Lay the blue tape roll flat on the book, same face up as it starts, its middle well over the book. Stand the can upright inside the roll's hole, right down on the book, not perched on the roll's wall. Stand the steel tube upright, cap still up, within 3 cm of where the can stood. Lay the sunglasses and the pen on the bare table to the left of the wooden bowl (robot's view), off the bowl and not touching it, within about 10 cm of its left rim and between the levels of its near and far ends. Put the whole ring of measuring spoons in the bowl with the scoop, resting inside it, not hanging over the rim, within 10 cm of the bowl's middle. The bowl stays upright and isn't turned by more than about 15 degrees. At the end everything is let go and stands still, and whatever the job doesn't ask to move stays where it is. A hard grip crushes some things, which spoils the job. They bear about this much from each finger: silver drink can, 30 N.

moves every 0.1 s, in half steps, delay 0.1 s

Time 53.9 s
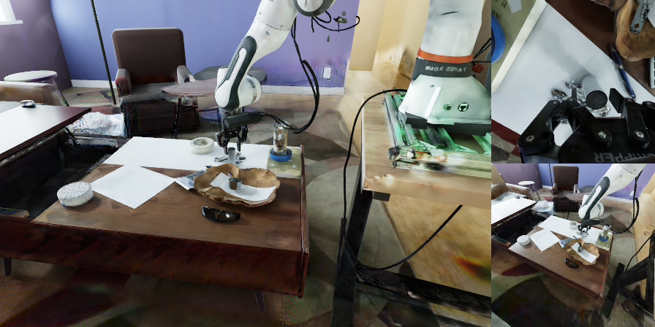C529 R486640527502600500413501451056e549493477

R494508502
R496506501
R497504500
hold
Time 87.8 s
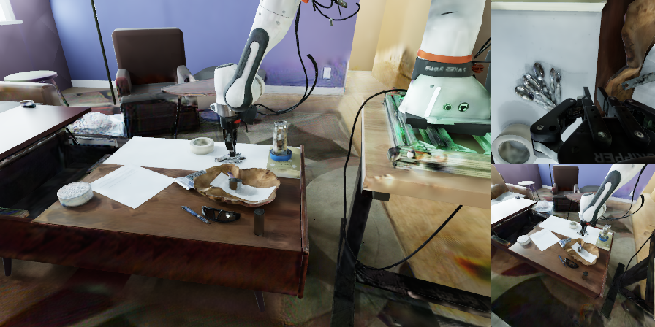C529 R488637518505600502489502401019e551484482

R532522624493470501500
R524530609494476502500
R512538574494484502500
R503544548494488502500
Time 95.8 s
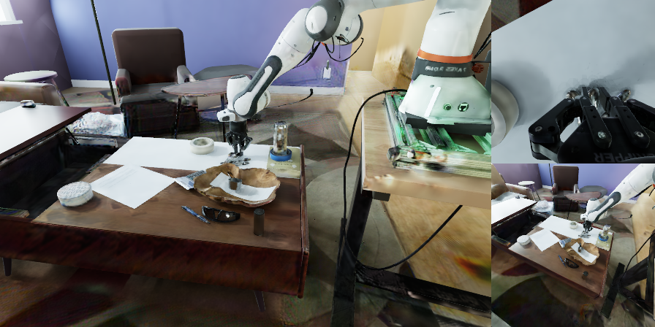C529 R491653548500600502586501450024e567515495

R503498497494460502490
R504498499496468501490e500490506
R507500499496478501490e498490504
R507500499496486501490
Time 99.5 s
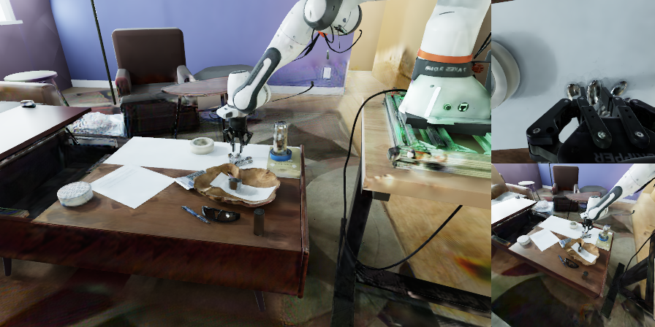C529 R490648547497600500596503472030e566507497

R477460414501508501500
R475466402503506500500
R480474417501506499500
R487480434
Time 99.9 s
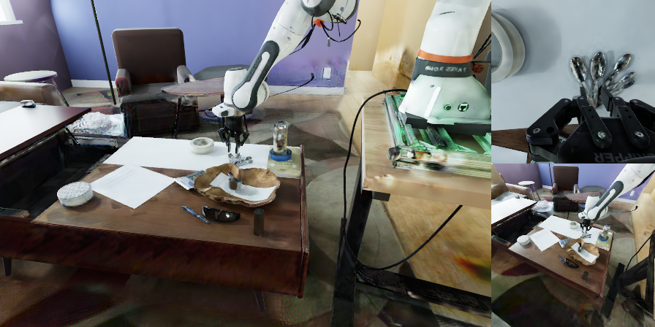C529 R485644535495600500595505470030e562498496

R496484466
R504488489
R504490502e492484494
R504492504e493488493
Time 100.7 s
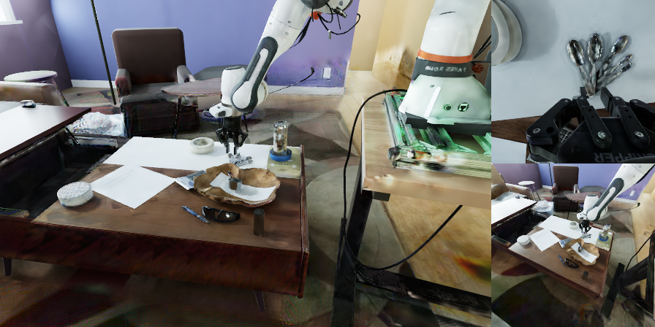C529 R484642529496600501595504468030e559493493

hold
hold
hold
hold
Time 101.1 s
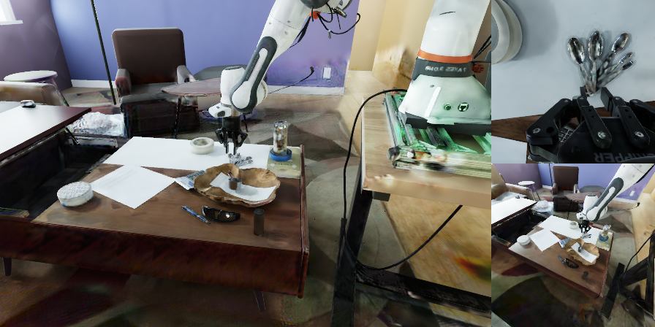C529 R484641529496600501595504468030e558493493

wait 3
R500518506500490497509
R502534509498484494509
R501534510498484494507
R501544510499482493500
R497548508499480493500
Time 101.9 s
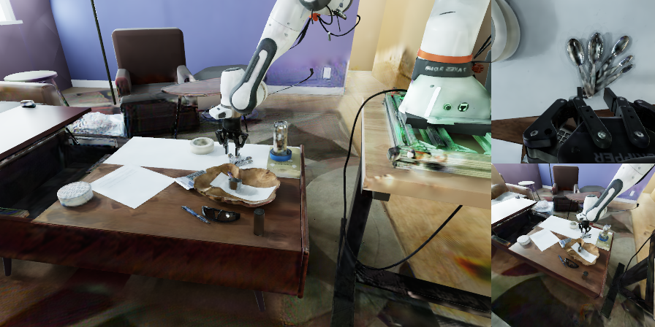C529 R485643529497600501596503471040e558494493

R497548508498480491500
R493538507498484494500
R493536507499488496500
R493532507499492499500
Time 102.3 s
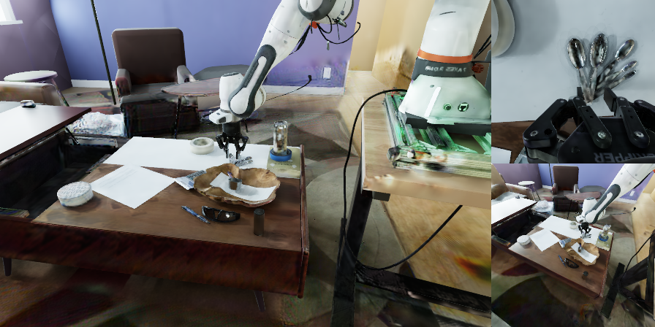C529 R485648530500600500598500478040e559501491

R496532504497494497500
R496532504497494497500
R497532503497494497500
R494530502499494499500
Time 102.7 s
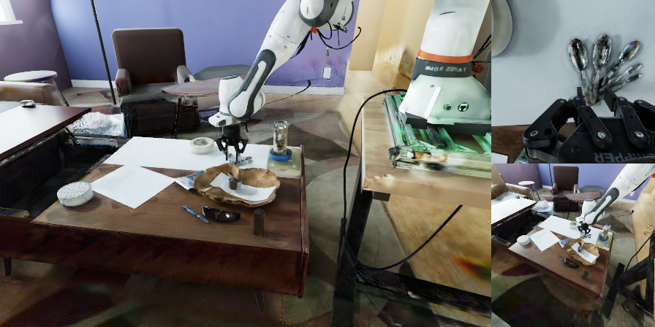C529 R485651530500600500598500479040e560505490

R496524501
R497518503
R497514503
R500510503
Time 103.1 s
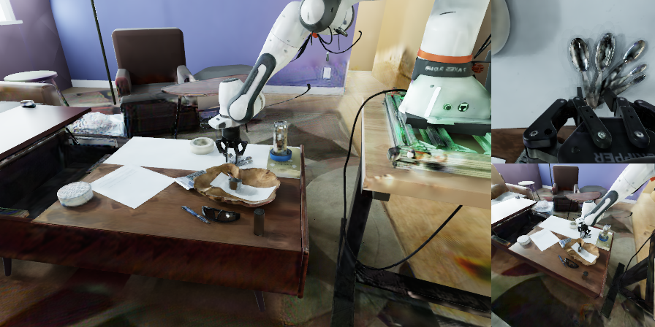C529 R484653530500600501598500479040e560508490

R500510503
R500510500497496497500
R499508501
R497504505
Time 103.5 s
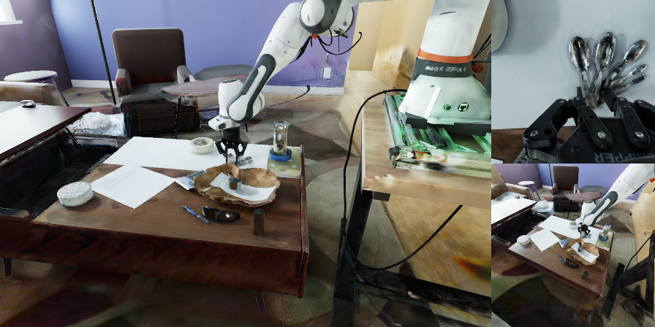C529 R485654529501600500598499480040e560509489

R497502508
R498500507
R500498506
hold
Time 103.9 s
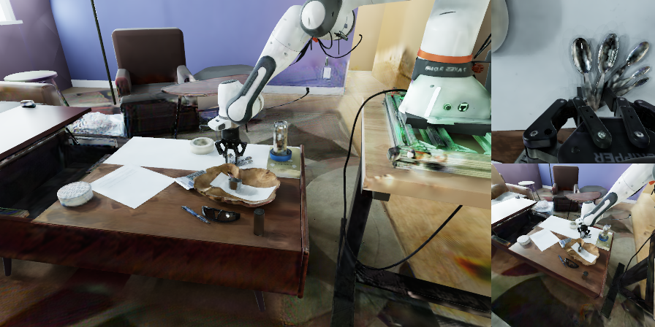C529 R484654530501600500598499481040e561511489

hold
R502498496
R500498494
R502498496
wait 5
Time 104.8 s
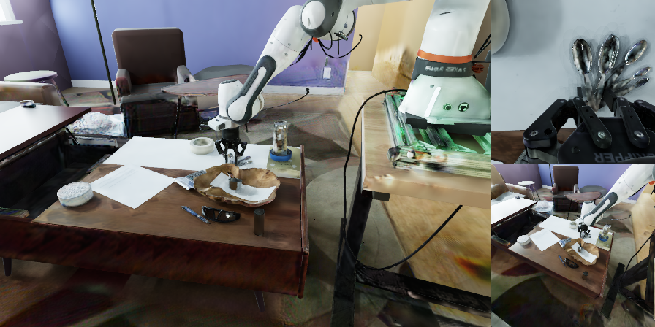C529 R484654530501600500598499481040e561511489

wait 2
R501496499
R500494500
R500494500
R499494501
R500496503
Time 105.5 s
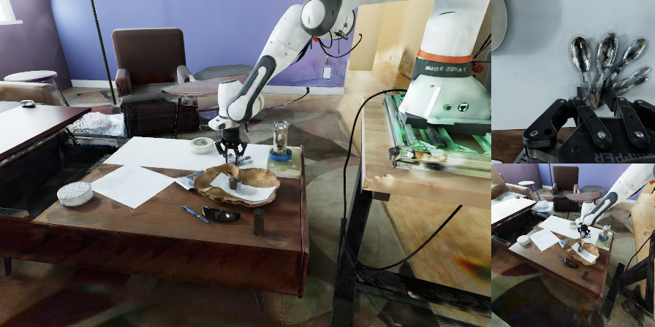C529 R484654530501600499598499481040e561511489

R498498504
hold
hold
hold
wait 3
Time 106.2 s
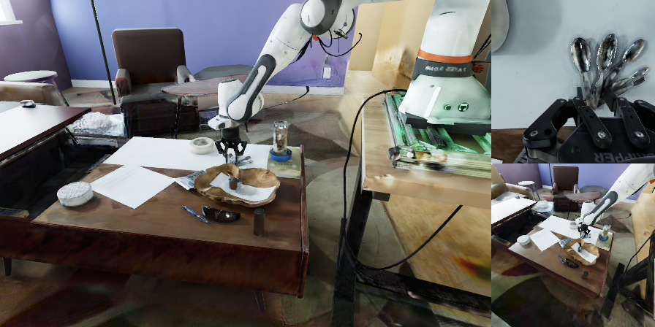C529 R484654530501600499598499481040e561510490

R499502501500500500460
R497502500500500500460
R497500500500500500463
R497502500500500500474
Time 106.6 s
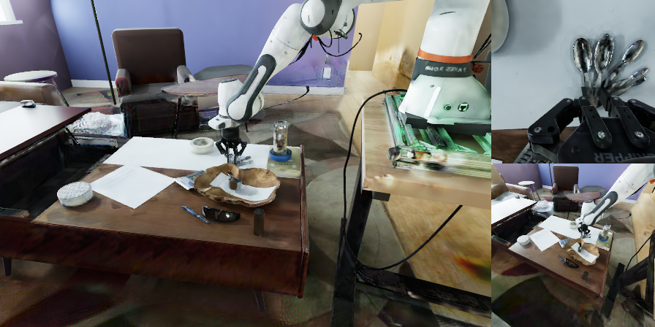C529 R485654530501600499598499481021e561510490

R497502500500500500485
R497502500500500500488
R497502500500500500488
R497502500500500500488
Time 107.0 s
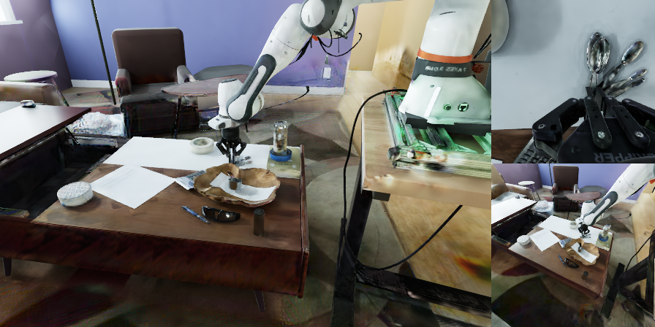C529 R484654530501600499598499481013e561510490

hold
hold
hold
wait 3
R503502497
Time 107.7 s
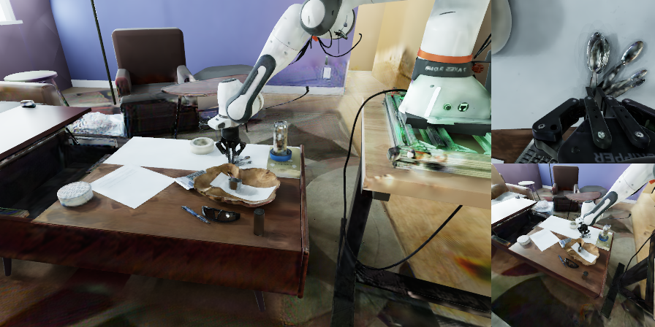C529 R484653530501600500598499481012e561510489

R503502497
R503502497
R503502497
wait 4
R503492500
R503482500
R503458497496500501490
R503436495491502502490
R507410478483502505490
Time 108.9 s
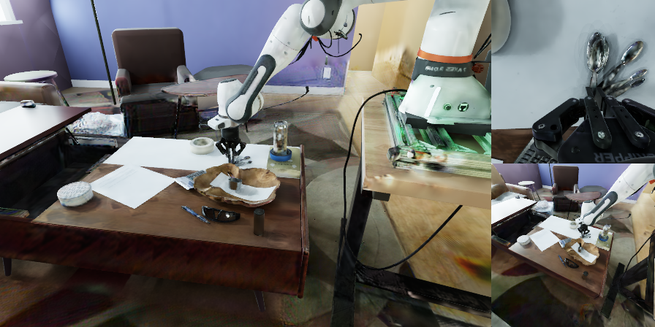C529 R484653530501600499598498482012e561509490

R512390460473504505490
R522388425470504508490
R533392396470502508490
R547406363478500506490
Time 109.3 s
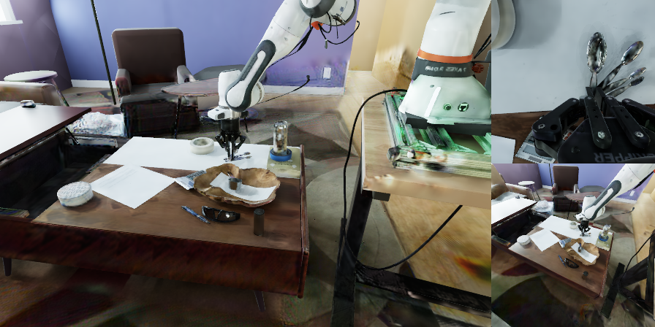C529 R484644526499599490597498478012e561499495

R554420340487500503490
R562432325494504502490
R565440320497508503490
R569446321500510500490
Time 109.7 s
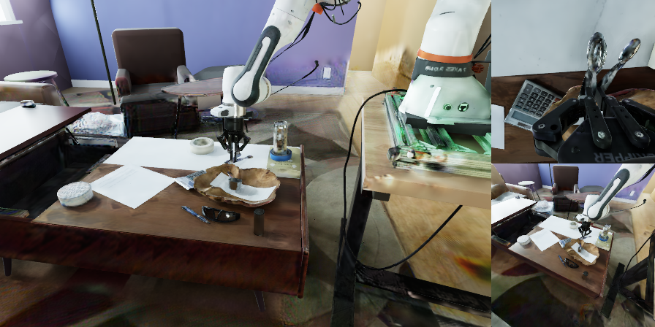C529 R488638504497598482597499477012e560485496

R571448330503510500490
R569456346504510499490
R562462359506508500490
R552476390504508502490
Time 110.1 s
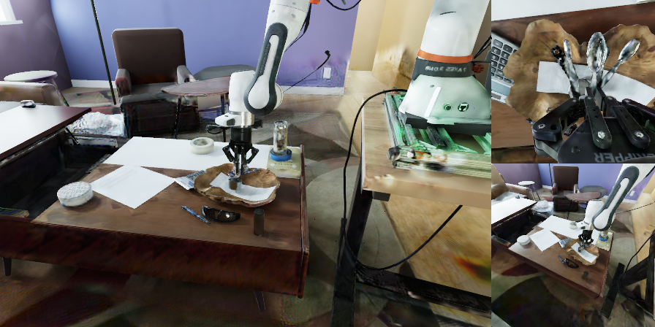C529 R496637477497598481597498474012e555477488

R543488416504506502490
R530502458505506503490
R516514488505504503490
R505516506504504504490
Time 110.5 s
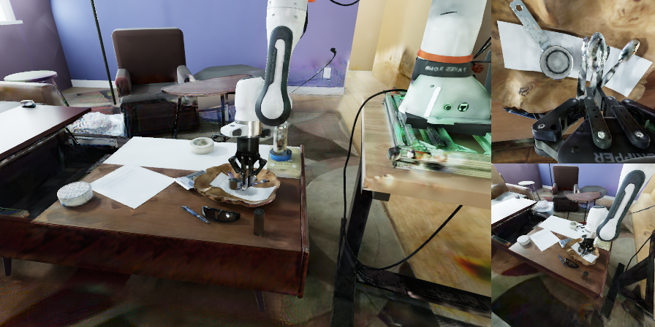C529 R502639462498598481596497473012e550475480

R499518511502504506490
R494516511502504506490
R492514509502504506490
R494514508502504506490
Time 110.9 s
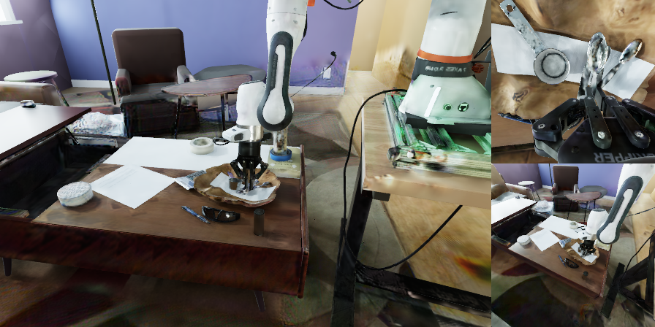C529 R503642462498598482596497472012e550478479

R497514508502502506490
R498508507
R498504507
R500502506
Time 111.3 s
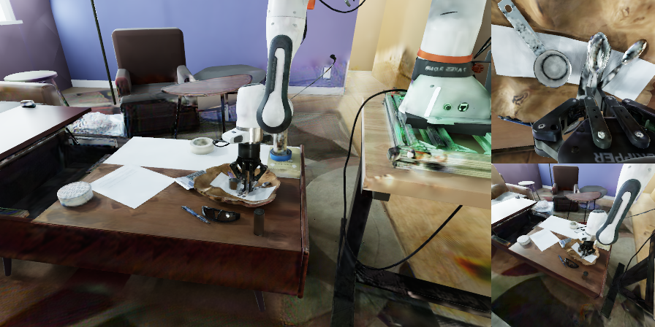C529 R502644462498598482596497472013e550480479

R500500506
R500500506
R501498507
R502498506
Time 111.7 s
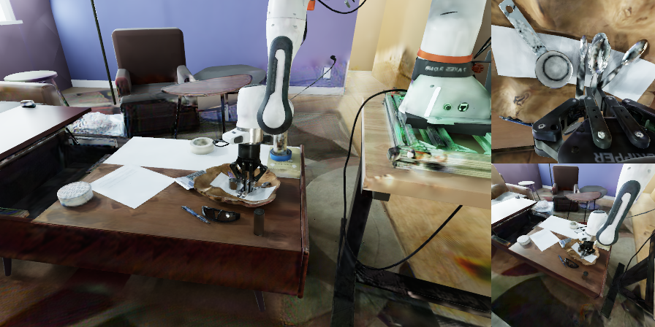C529 R502644463496598482596499472013e550480479

R504496504
R504494502
R503494500
R504494499
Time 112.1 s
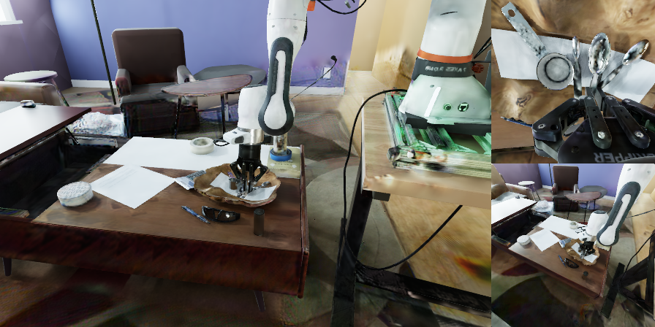C529 R502645463495598483596500471013e549481479

R504494499
R504494499
R503494500500500497518
R503494500500500497518
R501494501500500497518
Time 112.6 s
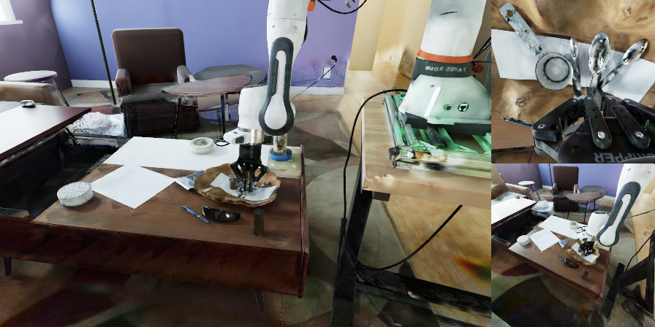C529 R502645463495598483596500471017e549481479

R499494499499500499508
R495494497
R496496496
R498498494
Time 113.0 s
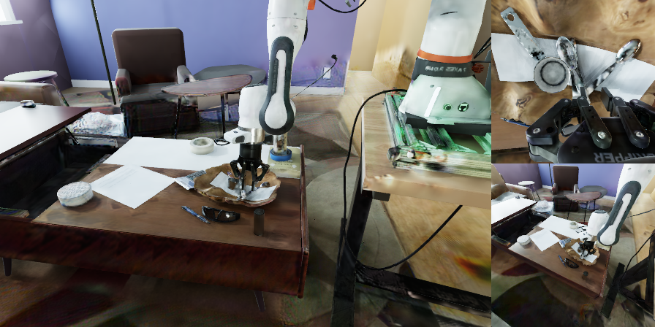C529 R502644464495598483596500471031e549480479

R500500494
R500500494
R499500496
hold
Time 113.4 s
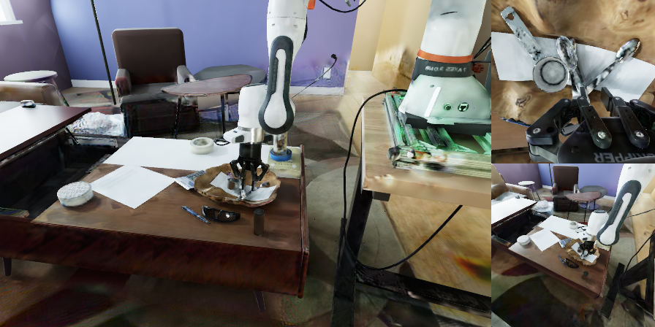C529 R502644463496598483596499471030e549480478

R499486501
R500472506
R501436510
R505404512
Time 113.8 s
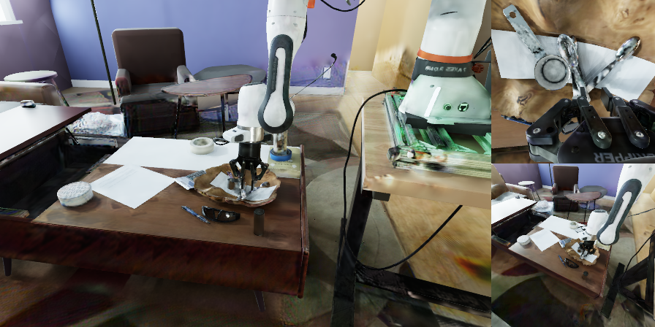C529 R502642463496598483596499471030e550478479

R508364512
R512334511
R516328510
R521334506
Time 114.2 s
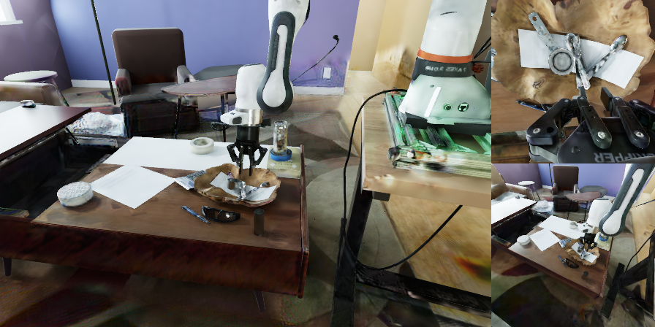C529 R500626465495598483596500472030e553464479

R524366503
R521398500
R518438500
R513470499
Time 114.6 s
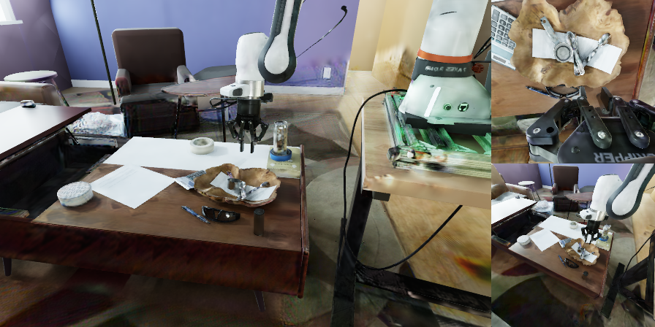C529 R501607465496598483596499472030e559447479

R506488500
hold
R497498503
R496498504
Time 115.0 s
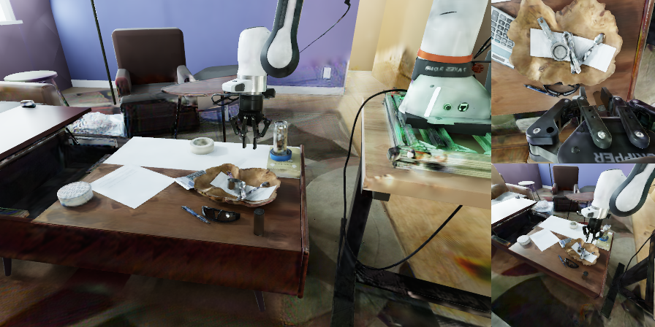C529 R503604465497598483596498472030e561443479

R496498504
R494498502
R496500501
hold
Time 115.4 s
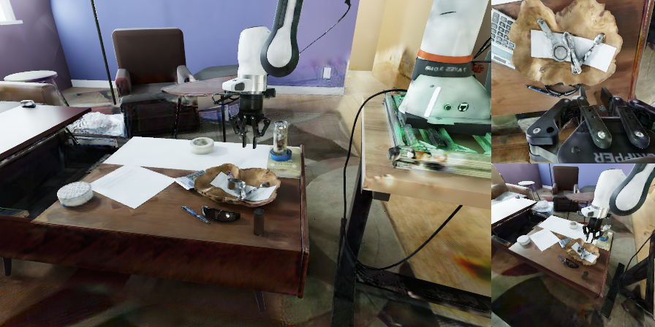C529 R503604465496598482596498471030e561443479

hold
hold
hold
hold
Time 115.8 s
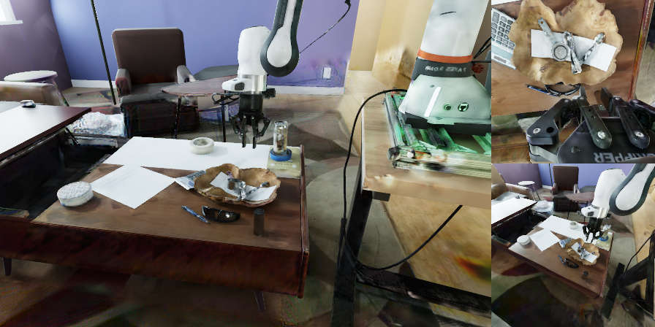C529 R503604465496598482596498471030e561443479

hold
hold
hold
hold
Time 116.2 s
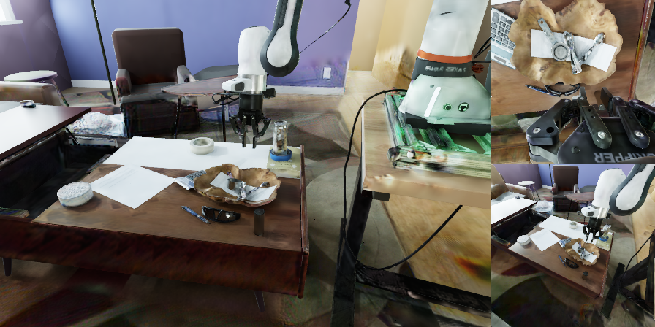C529 R503604465496598482596498471030e561443479

hold
hold
hold
hold
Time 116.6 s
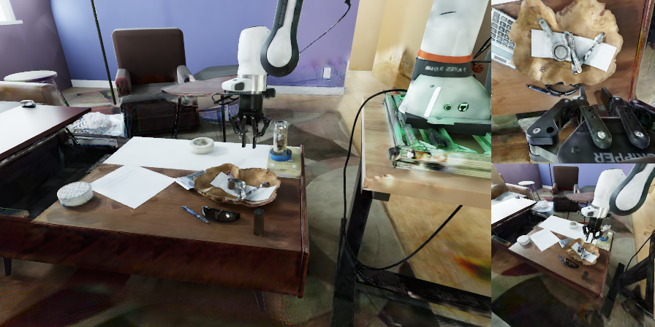C529 R503604465496598482596498471030e561443479

done
